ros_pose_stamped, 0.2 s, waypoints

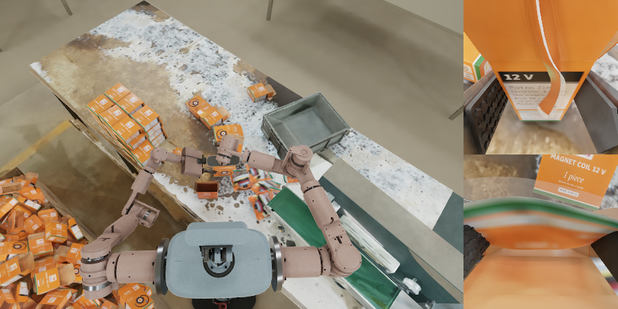R 527 -15 148, 43 0 -90, 4 -100 2, 77. L 529 35 74, 2 -84 -54, -100 -3 0, 46. Camera -104 -18 1376, 48 -3 -88, -3 -100 2
right_pose: {position: {x: 0.5273, y: -0.0146, z: 0.1481}, orientation: {x: 0.975, y: 0.020, z: 0.222, w: 0.004}}
right_gripper: {position: 0.0771}
left_pose: {position: {x: 0.5292, y: 0.0345, z: 0.0738}, orientation: {x: 0.630, y: -0.612, z: 0.343, w: 0.334}}
left_gripper: {position: 0.0464}

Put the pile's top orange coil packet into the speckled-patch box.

right_pose: {position: {x: 0.5261, y: -0.0133, z: 0.1343}, orientation: {x: 0.983, y: 0.015, z: 0.182, w: 0.002}}
right_gripper: {position: 0.0738}
left_pose: {position: {x: 0.5303, y: 0.0352, z: 0.0738}, orientation: {x: 0.632, y: -0.610, z: 0.343, w: 0.332}}
left_gripper: {position: 0.0435}
